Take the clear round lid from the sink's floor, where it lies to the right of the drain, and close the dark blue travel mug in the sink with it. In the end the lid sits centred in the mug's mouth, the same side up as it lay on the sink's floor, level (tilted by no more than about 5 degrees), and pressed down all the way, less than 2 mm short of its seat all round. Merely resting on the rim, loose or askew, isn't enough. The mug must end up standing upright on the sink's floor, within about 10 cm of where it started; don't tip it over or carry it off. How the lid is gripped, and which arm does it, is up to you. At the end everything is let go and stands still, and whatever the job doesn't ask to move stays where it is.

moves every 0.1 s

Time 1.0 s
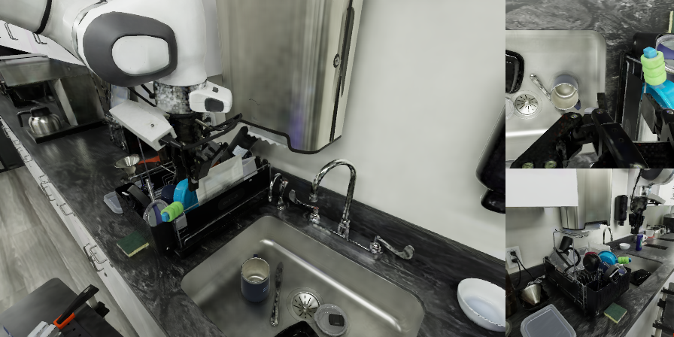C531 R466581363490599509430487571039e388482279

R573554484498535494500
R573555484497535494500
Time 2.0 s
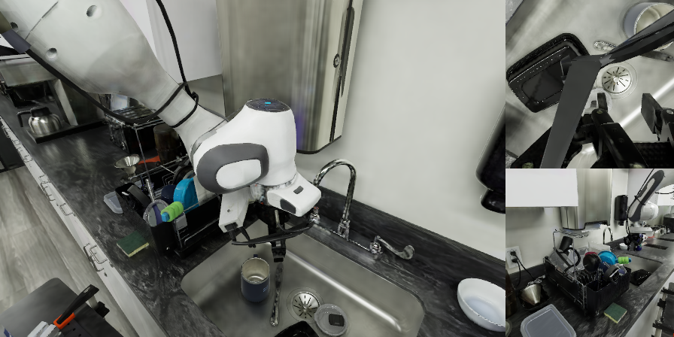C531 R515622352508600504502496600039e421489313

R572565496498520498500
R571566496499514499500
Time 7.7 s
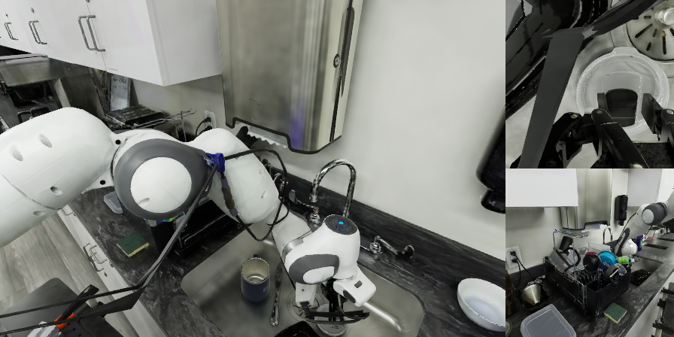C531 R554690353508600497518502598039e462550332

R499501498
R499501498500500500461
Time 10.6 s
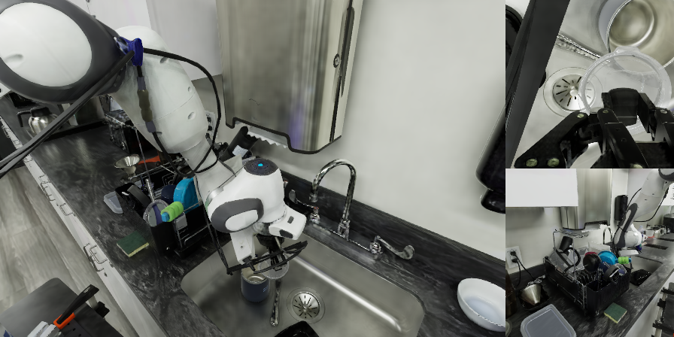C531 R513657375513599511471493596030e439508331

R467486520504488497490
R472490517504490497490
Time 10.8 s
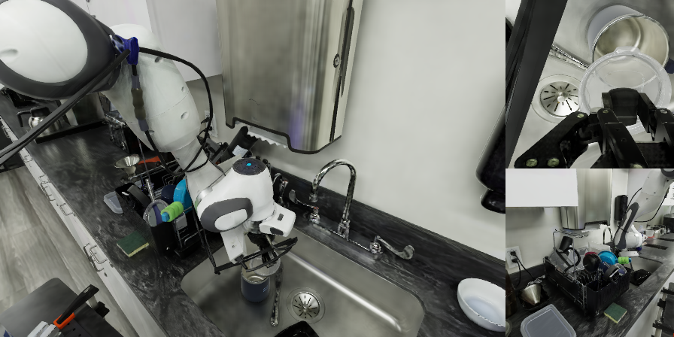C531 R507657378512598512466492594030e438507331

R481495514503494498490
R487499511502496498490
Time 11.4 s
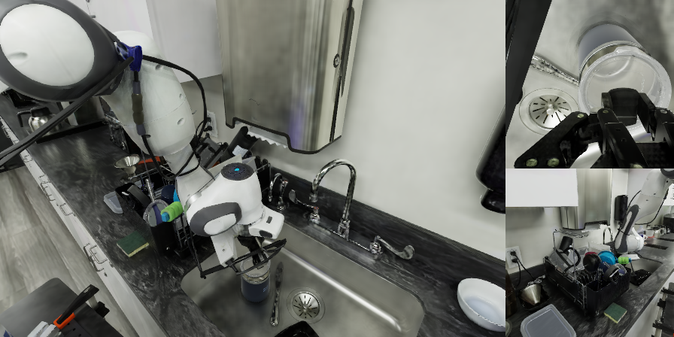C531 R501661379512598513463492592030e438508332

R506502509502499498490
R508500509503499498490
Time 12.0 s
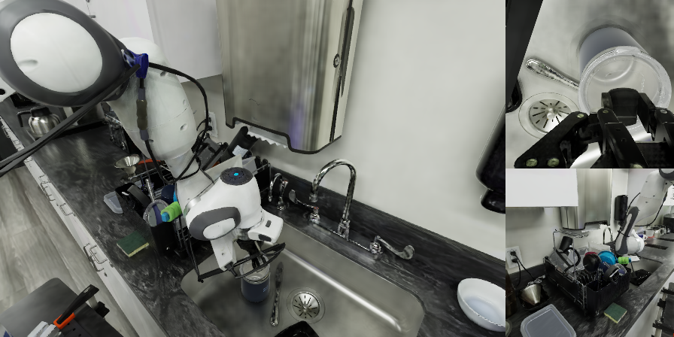C531 R500663378512598513463492593030e439509332

R509493511502499498490
R508493511502499498490
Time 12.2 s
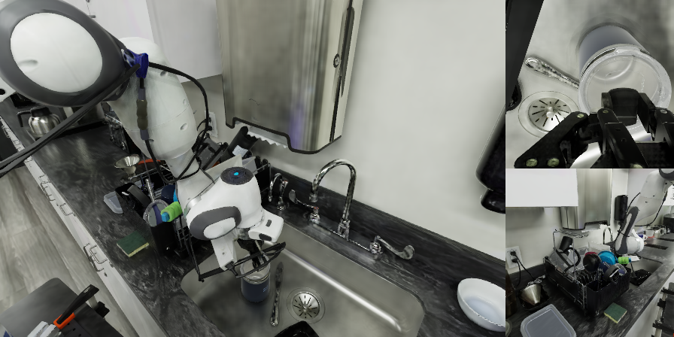C531 R501662379512598514463492592030e439509332

R507494510502499498490
R504496507
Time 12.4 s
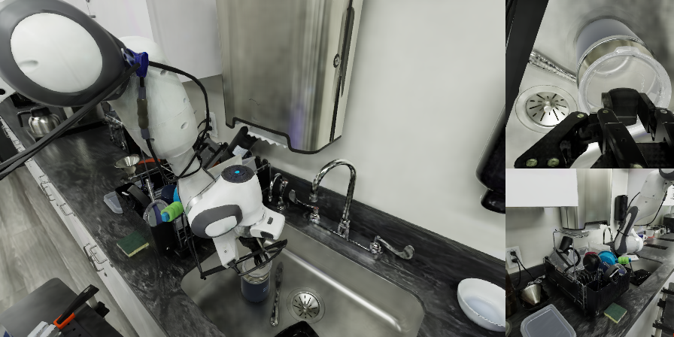C531 R502662380513598514462492592030e439509332

R501498504
hold
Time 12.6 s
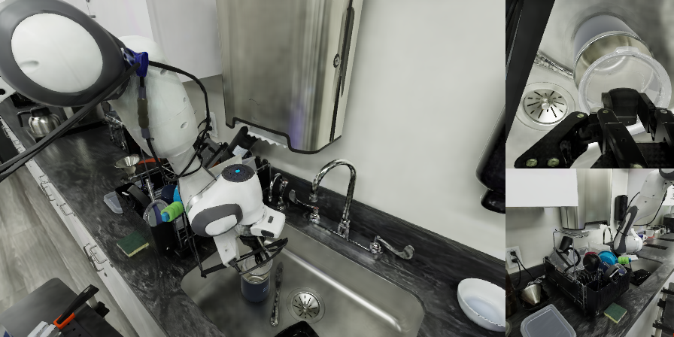C531 R503661381514598515462491592030e439509332

hold
hold
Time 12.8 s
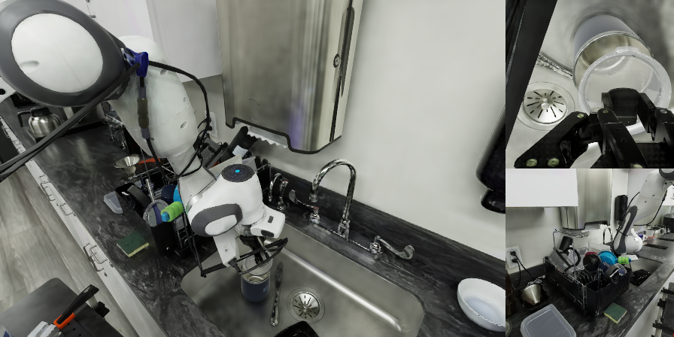C531 R503661381514598515462491592030e439509332

hold
R498502497
R496504496
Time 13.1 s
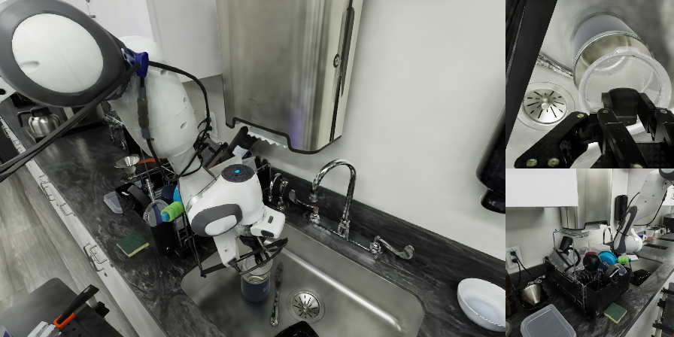C531 R503661381514598515462491592030e439509332

R495504495
R494504494
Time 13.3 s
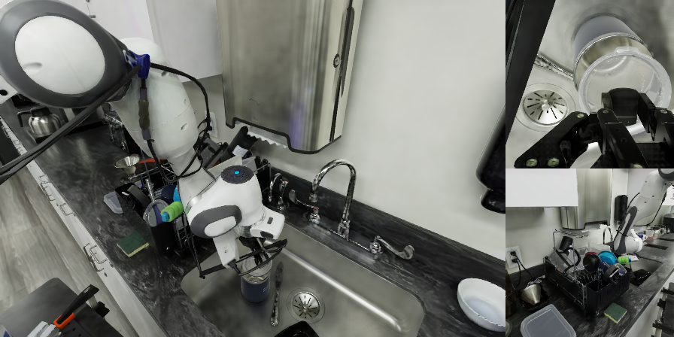C531 R502662381514598515462491592030e440510332

R494503493
R493502492
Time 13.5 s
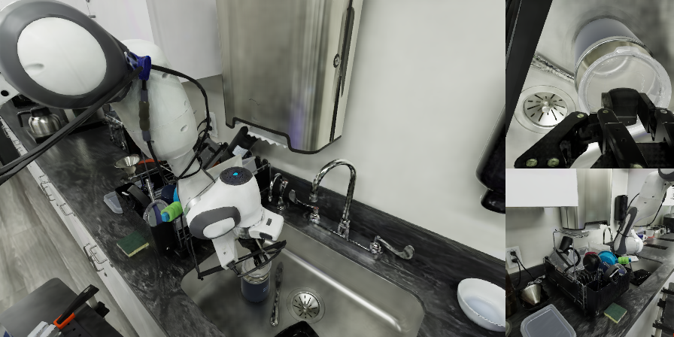C531 R502663380514598515462491592030e440510333

R494501493
R494501493
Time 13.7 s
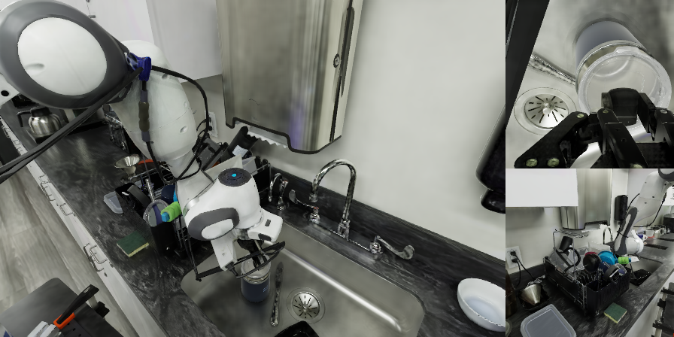C531 R501663380514598515462491592030e440510333

R495501494
R496501494
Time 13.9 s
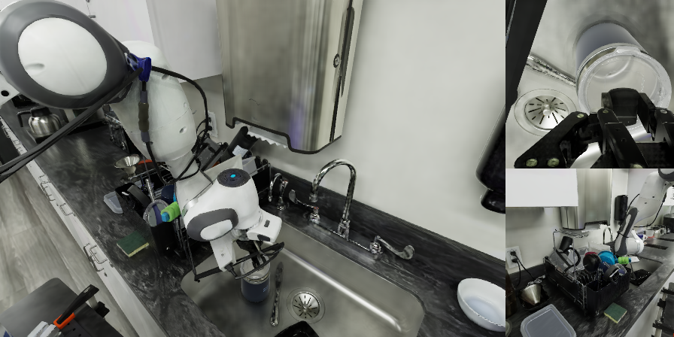C531 R501663380514598515462491592030e440510333

R497502495
R498502495
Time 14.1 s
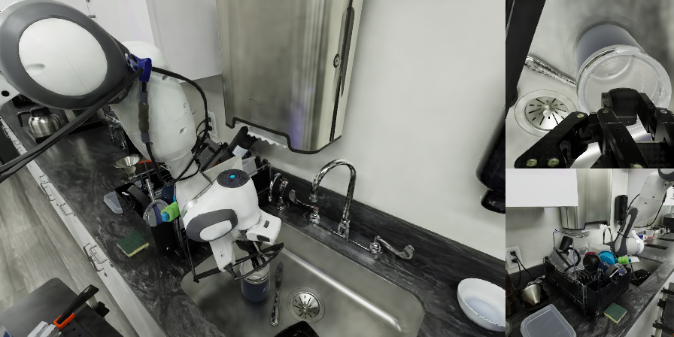C531 R500664379514598515462492592030e440510333

R498503495
R499503496
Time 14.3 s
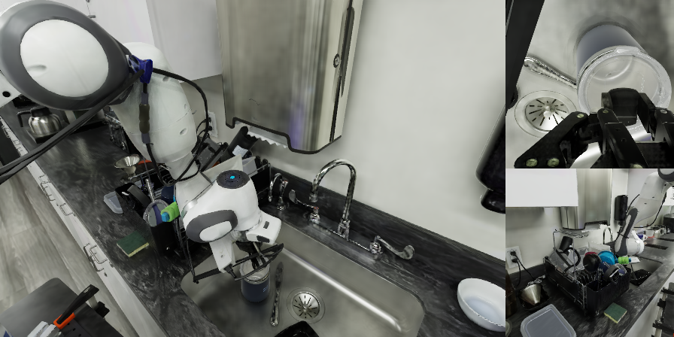C531 R500664379514598515462492592030e440510333

R499502496
R499501497
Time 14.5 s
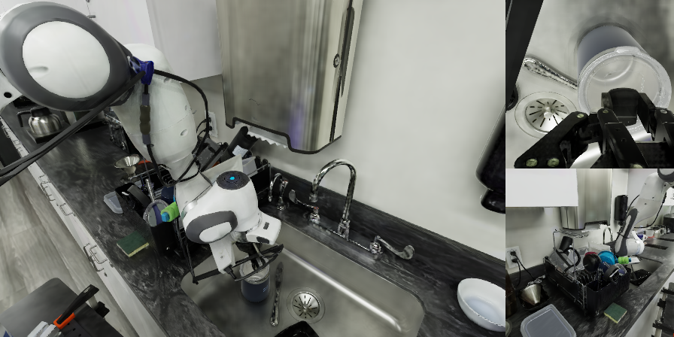C531 R500664379514598515462492592030e440510333

R499500497
R499499497
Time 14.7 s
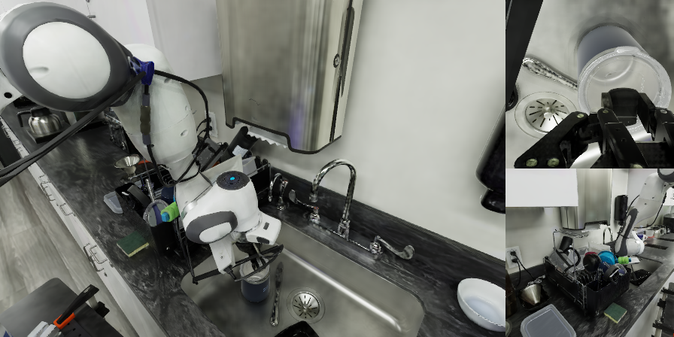C531 R500665379514598515462491592030e441510333

R499499497
R499499497
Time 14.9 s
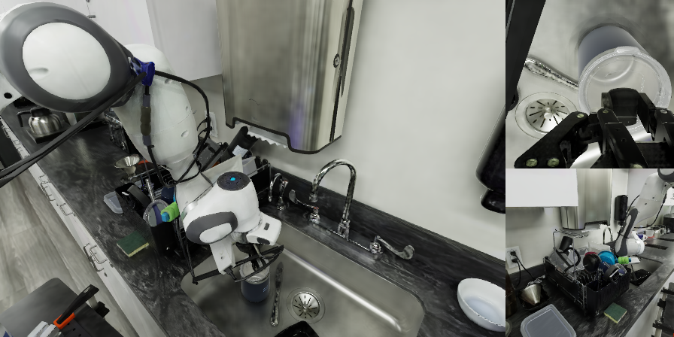C531 R500665379514598515462491592030e441510332

R499499498
R498499499
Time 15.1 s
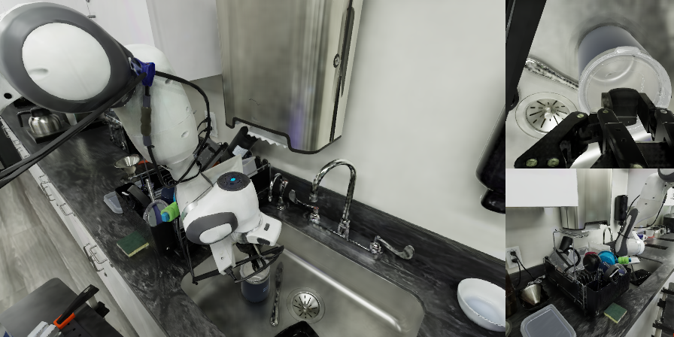C531 R500665379514598515462491592030e441510332

R498499499
R498499499
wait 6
R500500500499500501490
R501501500498500502490
R501502500496500503490
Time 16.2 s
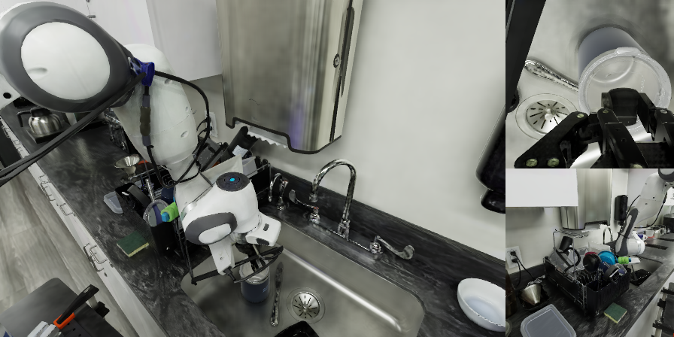C531 R500665378513598515462491592030e441510332

R502503501494500505490
R503504503493500506490
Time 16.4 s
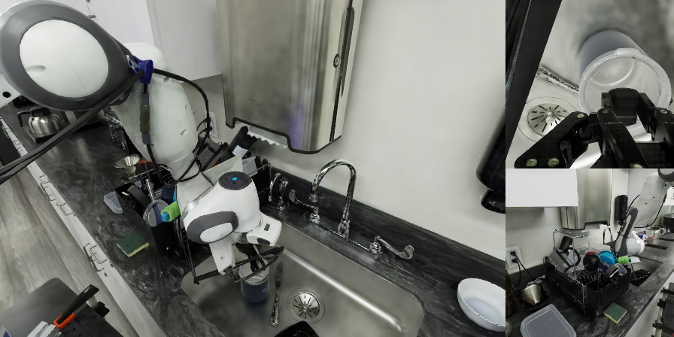C531 R499665378511599513461492592030e440510333

R505505505492500507490
R505507504492501507490
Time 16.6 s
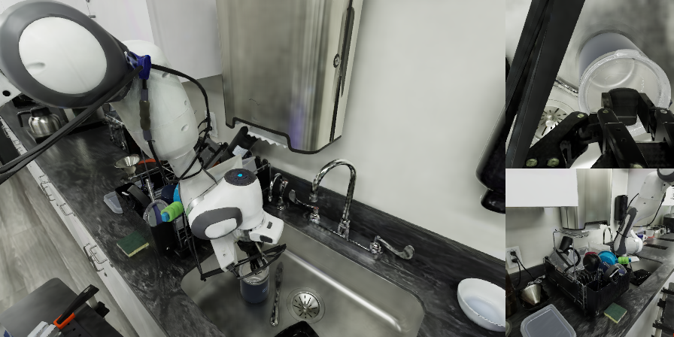C531 R499665378508599511461493592030e439510334

R505509504492501506490
R504512503493501505490
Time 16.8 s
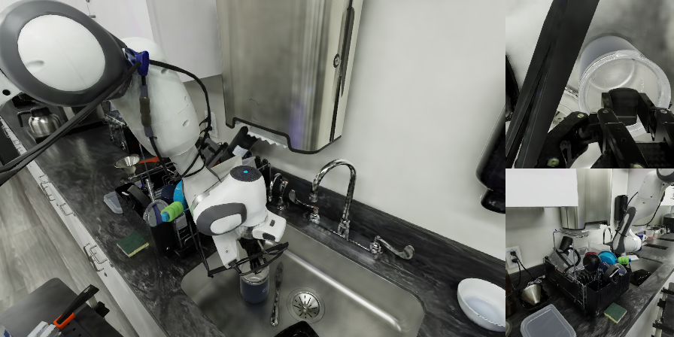C531 R499665378504600507461495592030e439510335

R504514502494502504490
R504513502495502502490
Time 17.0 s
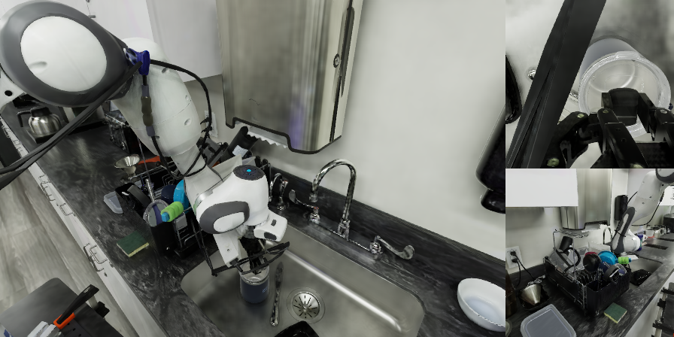C531 R499666378502600506461495592030e439511335

R504512502496502501490
R505510503496502500490
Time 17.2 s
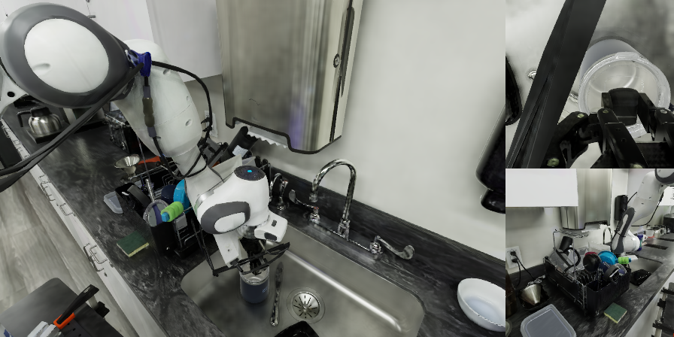C531 R499666378502600505461496592030e439511336

R504509502497502501490
R505508502497502501490
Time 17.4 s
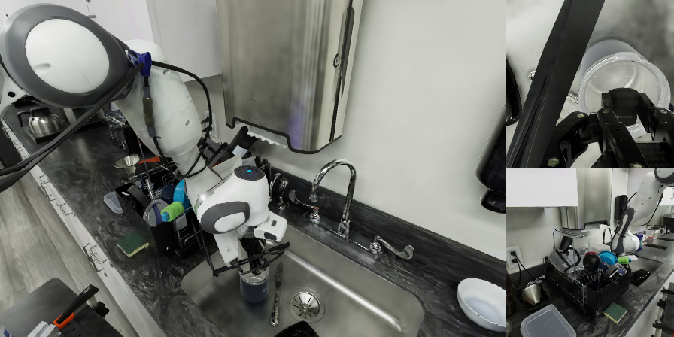C531 R499666378502600505461496592030e439511336

R505508502497502501490
R505507502
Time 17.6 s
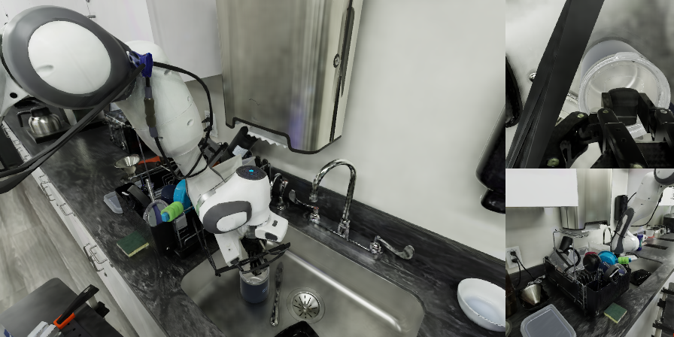C531 R499667378501600504462497592030e439512337

R504506503
R503503502
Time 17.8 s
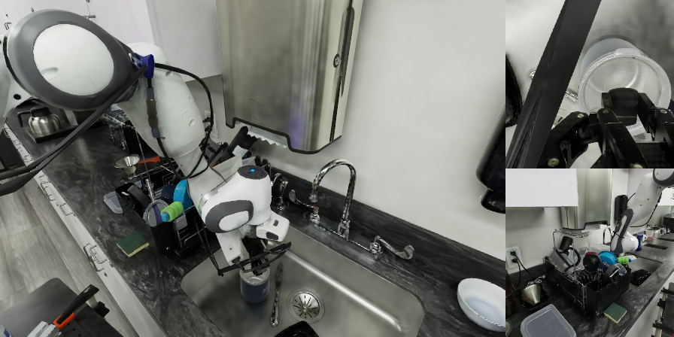C531 R500667378501600503462498593030e439513338

R500503501
R499503500
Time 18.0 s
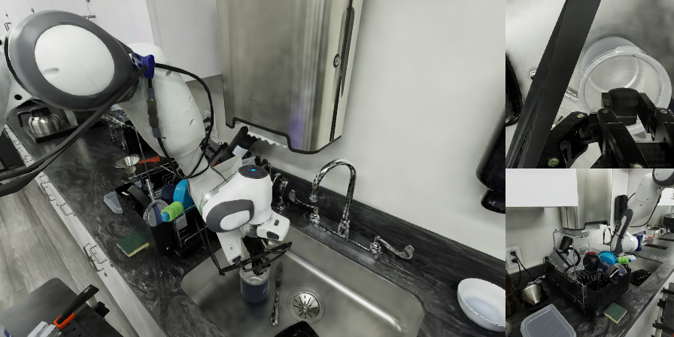C531 R500667378501600502463498593030e439513338

R499503500
R499503500
R499503500
R499503500
R499503500
R499503500
R499503500
R499503500
R499503500500499500514
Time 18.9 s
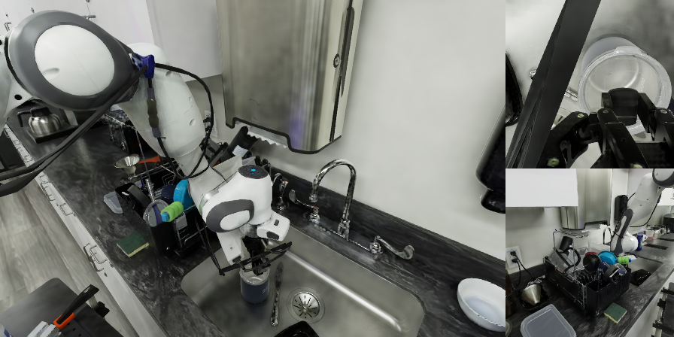C531 R500667378501600502463498593030e439513338

R499503500500499500509
R499503500500500500509
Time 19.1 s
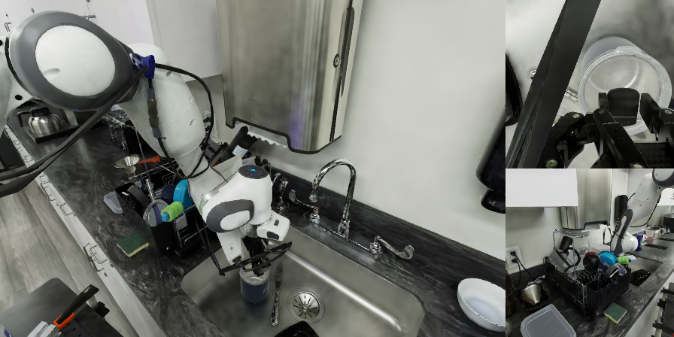C531 R500668378501600502462498593036e439513338

R499503500
R498502500
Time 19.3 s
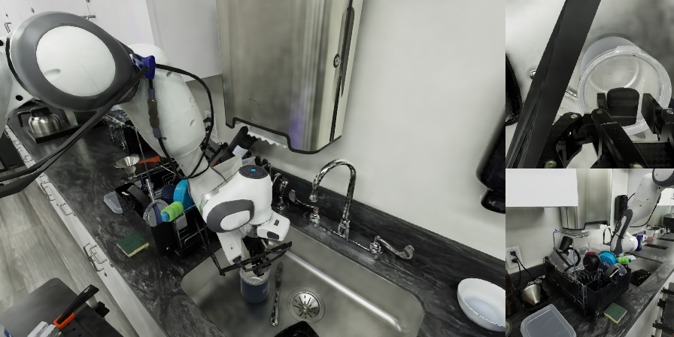C531 R500668378502600502462498593039e439513338

R498502499
R498502499
R498502499
R498502499
R498502499
R498502499
R499497499
R499492499
R499488499501500499500
R499483499502500498500
R499479499504500496500
R499475499506500494500
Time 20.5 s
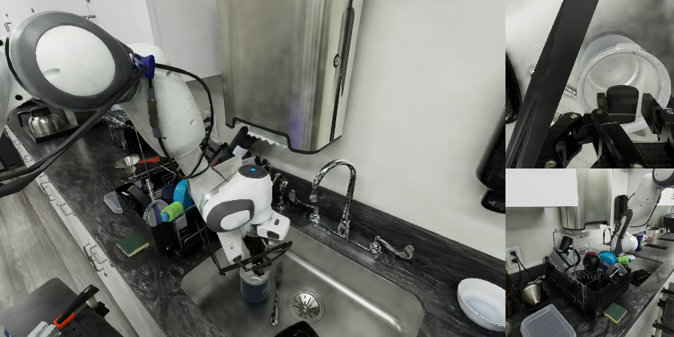C531 R501667379503600503462498593039e439513338

R498473498507500494500
R495473497508500494500
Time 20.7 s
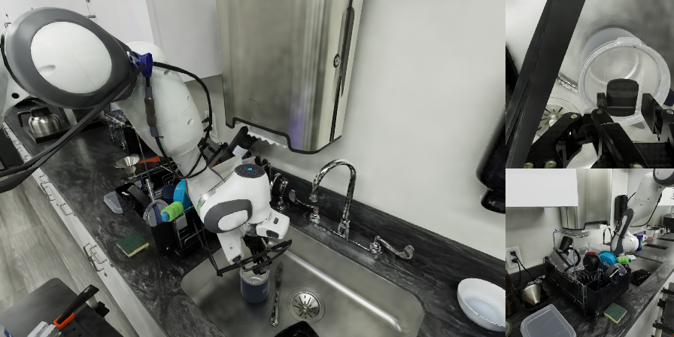C531 R502666379506600505462498593039e438512337

R490474492507499496500
R487475487506499498500
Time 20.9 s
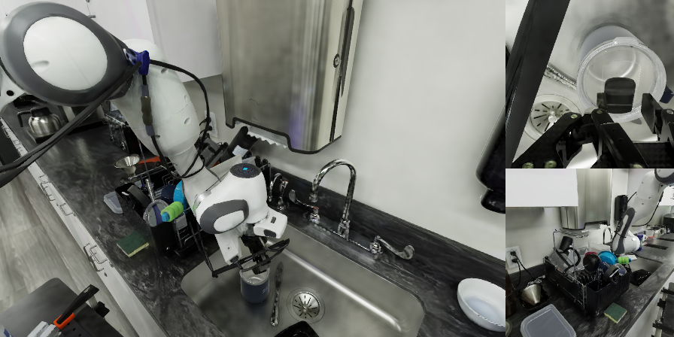C531 R502665379508599506462497593039e438511337

R483474478504502499500
R480473471503504500500
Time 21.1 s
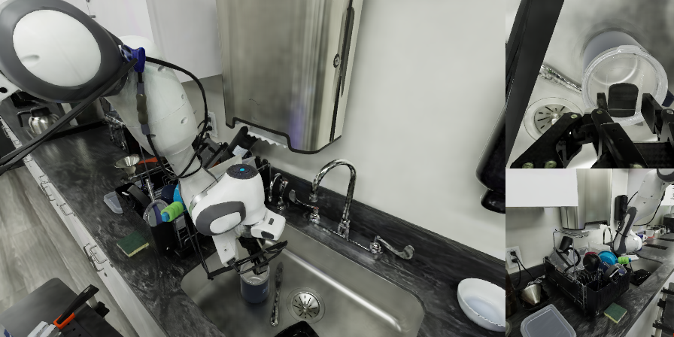C531 R500663377508599507464497593039e437509335

R476470463503512500524
R472468456502519500524
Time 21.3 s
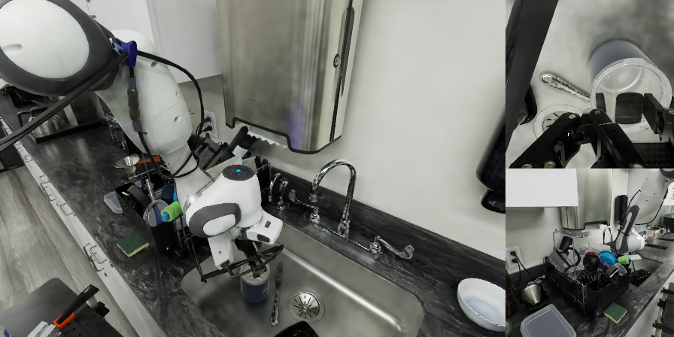C531 R497662372508599507469496595047e435506333

R471464452501527500540
R470462451501531500536
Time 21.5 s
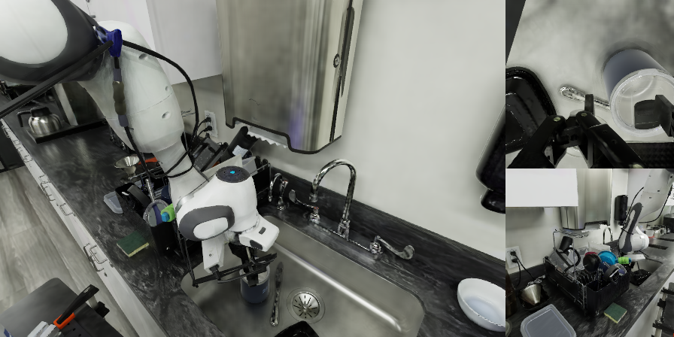C531 R495659365508600504481497598066e432503331

R470459456501531500526
R470459460502529501516
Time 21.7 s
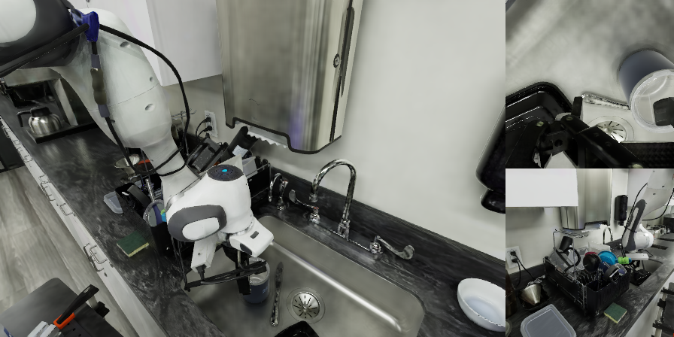C531 R492656359509600502497498600084e428499330

R472460465502525501506
R473461468503521502500
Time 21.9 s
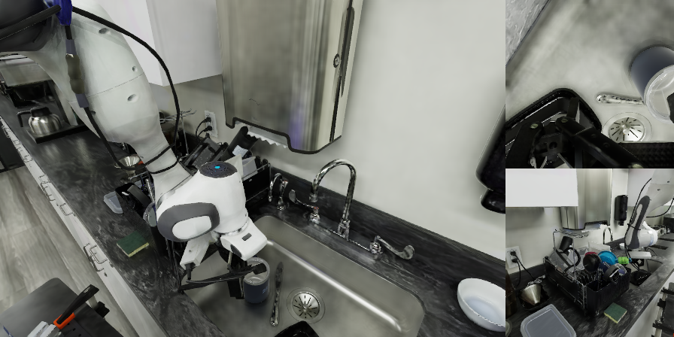C531 R490652354509600500509499600087e424496328

R477469478503514502500
R480477487503508502500
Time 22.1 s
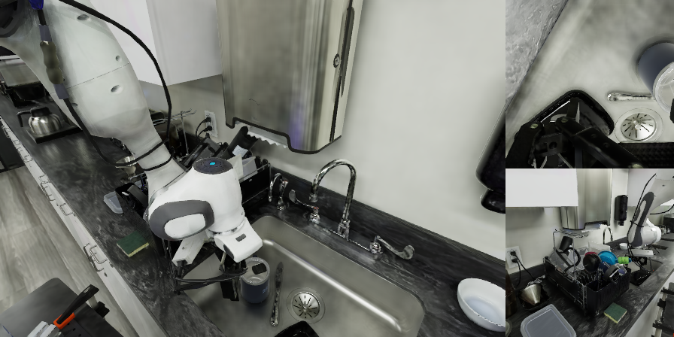C531 R489648351509600500516498599087e420493325

R483484493503503502500
R486489496503501501500
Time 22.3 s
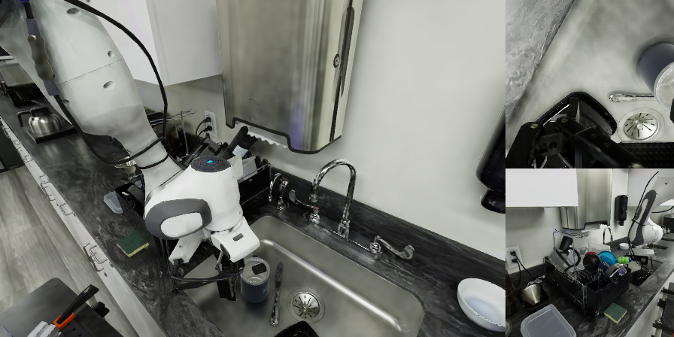C531 R488647351509600500518498598087e419492324

R488491496
R490491497
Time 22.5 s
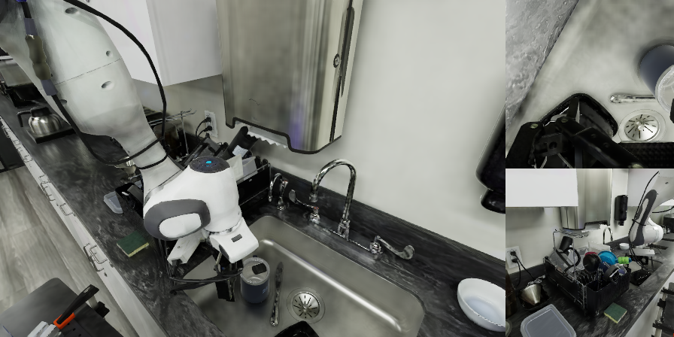C531 R487647350508600500518498598087e419492324

R492490498
R495491500
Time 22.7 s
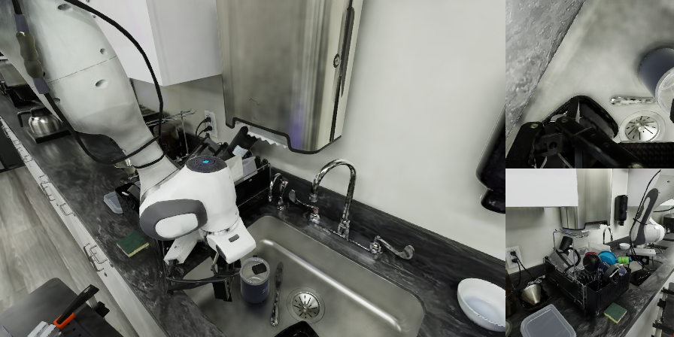C531 R485646350508600501518497598087e418491322

R498493500
R500497500
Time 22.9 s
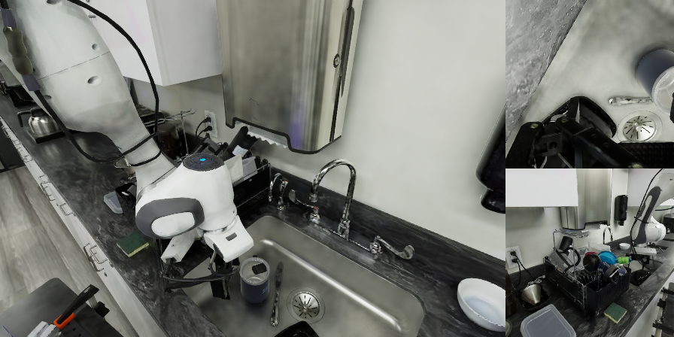C531 R484645350508600503518496598087e417490320

R502500499
R503502498
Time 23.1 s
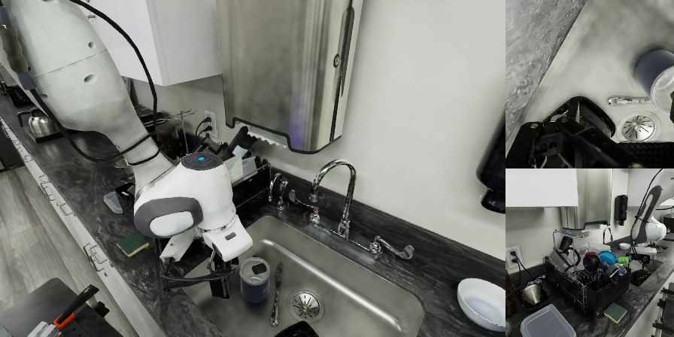C531 R484644350508600503519495598087e417489320

R503503498
R503503499
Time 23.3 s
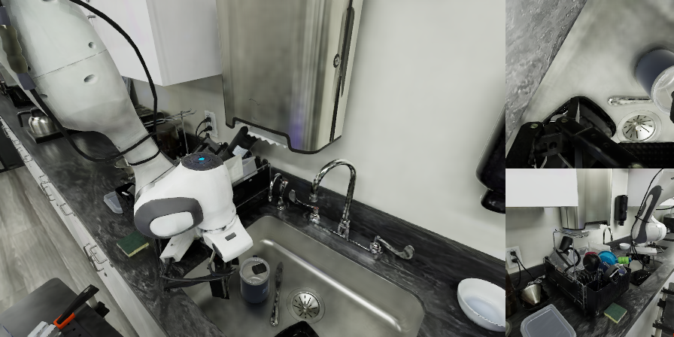C531 R484644350508600503519495598087e417489320

R503503499
R502503500
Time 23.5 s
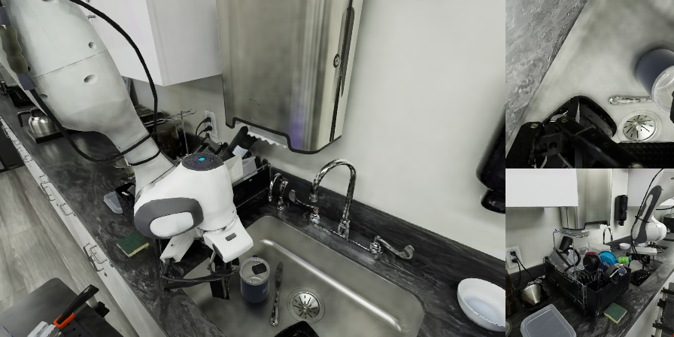C531 R484644350508600503519495598087e417489319

R502503500
R502503501
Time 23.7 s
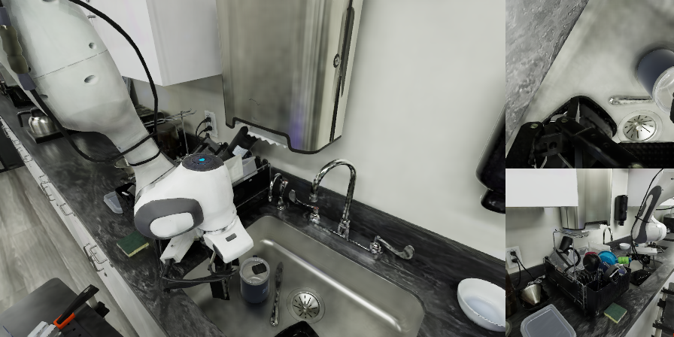C531 R484644350508600503518496598087e417489320

R502502501
R502501502
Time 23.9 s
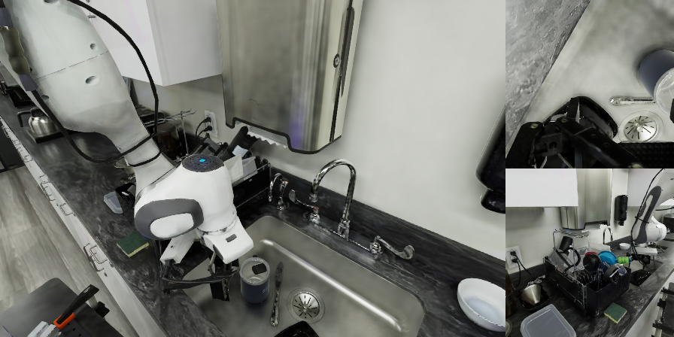C531 R484645349508600503518496598087e417489320

R503501502
R502500502
